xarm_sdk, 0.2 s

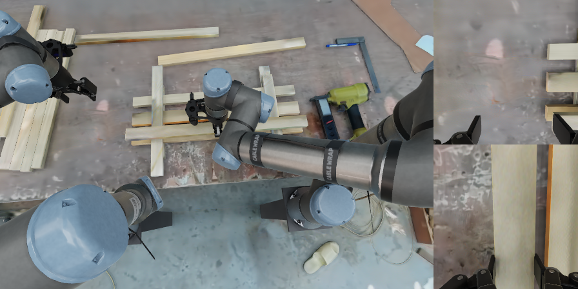R 322 -40 88, 0 1 -100, 100 0 0, 47. L 404 411 223, 0 1 -100, 0 -100 -1, 87. Camera -3 -24 895, 30 -1 -95, -8 -100 -1
right.set_servo_cartesian([322.2, -40.1, 88.4, 180.0, -0.5, 90.2])
right.set_gripper_position(460)
left.set_servo_cartesian([404.3, 410.8, 223.1, -179.5, 0.0, 0.0])
left.set_gripper_position(844)

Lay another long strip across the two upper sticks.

right.set_servo_cartesian([320.8, -41.5, 87.3, 180.0, -0.4, 90.3])
right.set_gripper_position(69)
left.set_servo_cartesian([404.6, 410.8, 223.4, -179.5, -0.1, 0.0])
left.set_gripper_position(850)
